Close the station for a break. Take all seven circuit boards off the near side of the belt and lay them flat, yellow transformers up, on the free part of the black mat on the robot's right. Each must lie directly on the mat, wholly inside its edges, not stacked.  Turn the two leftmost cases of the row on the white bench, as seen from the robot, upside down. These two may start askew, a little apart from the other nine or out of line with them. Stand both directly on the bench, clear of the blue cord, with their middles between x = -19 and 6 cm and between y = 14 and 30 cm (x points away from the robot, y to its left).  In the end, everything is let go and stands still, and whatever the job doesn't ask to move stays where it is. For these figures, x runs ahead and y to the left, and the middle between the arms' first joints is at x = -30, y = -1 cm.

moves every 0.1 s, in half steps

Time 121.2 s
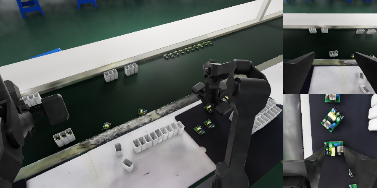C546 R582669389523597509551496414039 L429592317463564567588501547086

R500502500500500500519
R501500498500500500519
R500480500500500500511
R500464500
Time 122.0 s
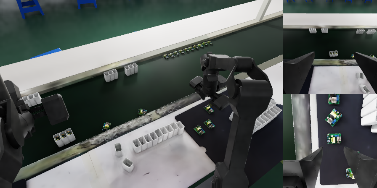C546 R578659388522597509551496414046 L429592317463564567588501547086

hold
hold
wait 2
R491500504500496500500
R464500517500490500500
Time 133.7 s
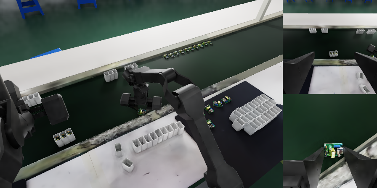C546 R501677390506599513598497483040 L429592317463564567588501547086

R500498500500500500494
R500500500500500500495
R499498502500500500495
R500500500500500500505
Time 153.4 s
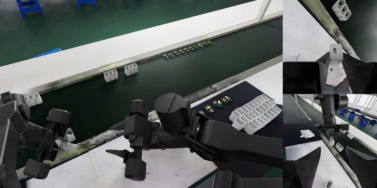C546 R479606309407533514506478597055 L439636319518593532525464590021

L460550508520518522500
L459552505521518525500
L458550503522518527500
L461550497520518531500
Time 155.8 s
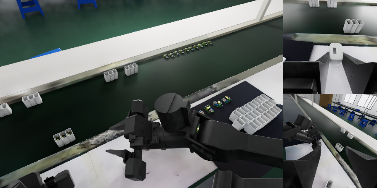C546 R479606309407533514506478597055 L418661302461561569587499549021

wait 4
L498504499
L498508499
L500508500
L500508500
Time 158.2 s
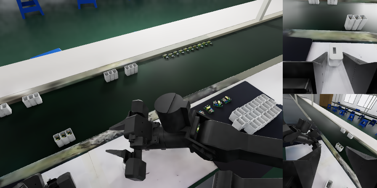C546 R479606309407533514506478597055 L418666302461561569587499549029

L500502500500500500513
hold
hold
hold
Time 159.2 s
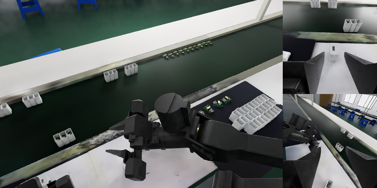C546 R479606309407533514506478597055 L421658296461560570587499550042

L523454460
L509486487
hold
hold
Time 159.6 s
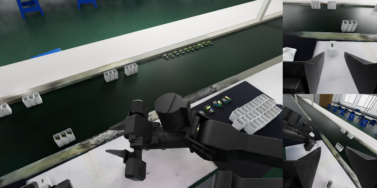C546 R479606309407533513506478597055 L423654293461560570587499549042

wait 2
R498504499501500498500
R493524505503502486500
R485542510509500471500
R482564517514498456500
R482580517521494443500
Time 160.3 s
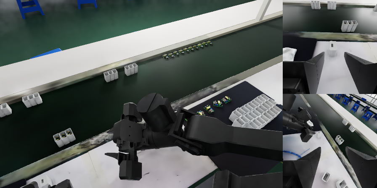C546 R476616311417553516499471596055 L423654293461560570587499549042

R487596516525488432500
R497602514527482424500
R507606513527476419500
R516602508527468415500
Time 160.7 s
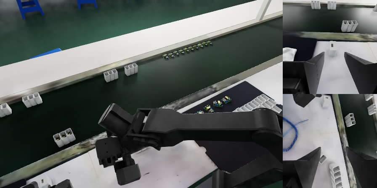C546 R477636314452586519467463587055 L423654293461560570587499549042

R526594507525460414500
R531582505522456416500
R533568506518456423500
R530554507513460432500
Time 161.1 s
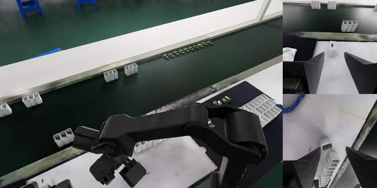C546 R483652315499597524427483566055 L423654293461560570587499549042

R525540504509464444500
R519526503506472455500
R511514501502484474500
R504506500501494489500
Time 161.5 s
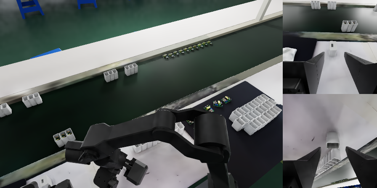C546 R487656315520594528415502552055 L423654293461560570587499549042

hold
hold
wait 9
R501512503500504500500
R501524503500506500500
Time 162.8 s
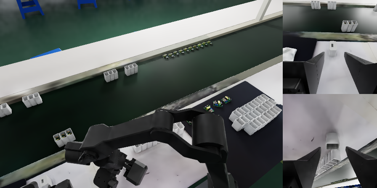C546 R487658316521594528415502553055 L423654293461560570587499549042

R501522503
R504522505
R505524507
R505528507
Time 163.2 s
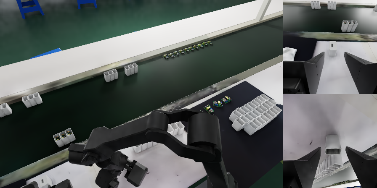C546 R487663317521594528416502555055 L423654293461560570587499549042

R504520505
R503514504
R504508502500502500473
R502502501500502500473
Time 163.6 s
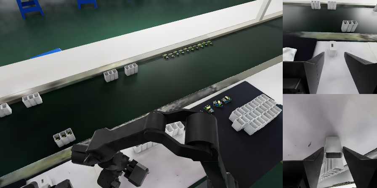C546 R488665317521594528416503555037 L423654293461560570587499549042

R500500500500500500487
hold
R500500500500500500495
R500500500500500500495
R500480500500500500505
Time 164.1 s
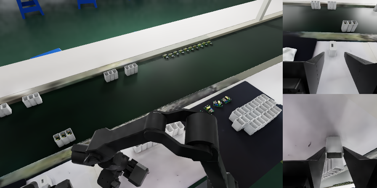C546 R488665317521594528416502555033 L423654293461560570587499549042

R500460500
R485434499
R471422498
R478446499
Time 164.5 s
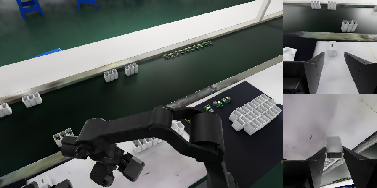C546 R485653317521594528416502555033 L423654293461560570587499549042

R494482499
hold
hold
hold
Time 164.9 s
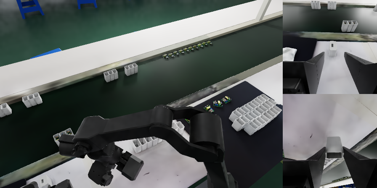C546 R484652317521594528416502555033 L423654293461560570587499549042

R496500500499508515500 L506494506500498491518
R492500498497516528500 L513486509500496479518
R489498499496522534500 L516482513500496475508
R488498498496520534500 L516480513499494477500
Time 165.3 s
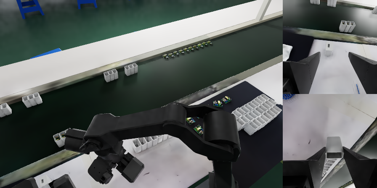C546 R483652317507597525424489564033 L426652294467565568585488552060

R488496498495520536500 L518482514497494476500
R486496497495520536500 L516480513497494476500
R486496497493520535500 L514480512497494476500
R485494499493518535500 L513482514497494476500
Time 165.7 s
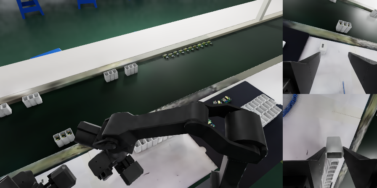C546 R480651317487597522438475574033 L429648297475572565579476556059

R483494498492516536500 L516482513495492475500
R483492498492516536500 L516482513494492477500
R482492495490516536500 L516482513494492477500
R481490497489516537500 L516482513494492477500
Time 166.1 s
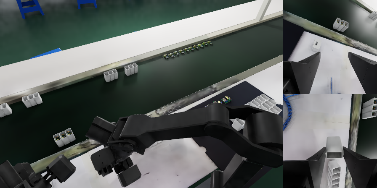C546 R476650317465592520455465582033 L432644299484577561571466562059

R481492497489516537500 L516480513493492478500
R483492498489514537500 L516482513492492477500
R482490500488512536500 L516482513492492477500
R480488499488512536500 L516482513492490477500
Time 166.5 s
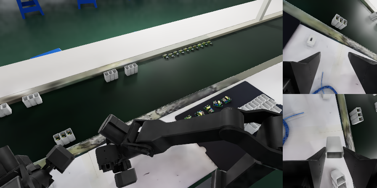C546 R473648316445581518473463589033 L435640302493582556561459568059

R481488497488510536500 L518482514492492477500
R481486497487508538500 L516482513491492479500
R480486499487508538500 L516482513491490479500
R481486497487508538500 L516482513488490480500
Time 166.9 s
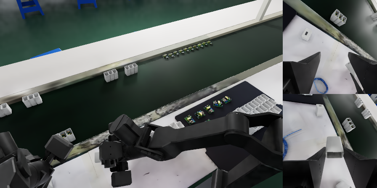C546 R469646316426566516489466593033 L438637305501586550550456574059

R481484497487506538500 L516482513488488480500
R481484497487504538500 L516480513488488480500
R481484497487502538500 L516480513487490482500
R481484497487500538500 L515482510487490482500
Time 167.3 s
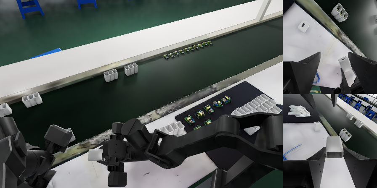C546 R464643316412545513501473596033 L441633307509590543538457582059

R481482497488498539500 L517482511487490482500
R481482497488496539500 L514482512486488484500
R482482495488494536500 L516480513484488483500
R481480497489494533500 L518480514484488483500
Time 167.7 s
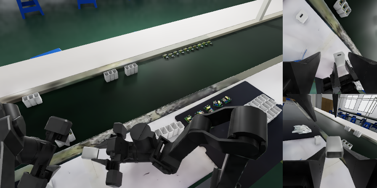C546 R460639316403521509505482598033 L444629310517592535527462589059

R479476498494496520500 L521476516479484480500
R475472496499500506500 L524472519475480478500
R472472497 L524468519471480478500
R474470498 L524470519470480480500
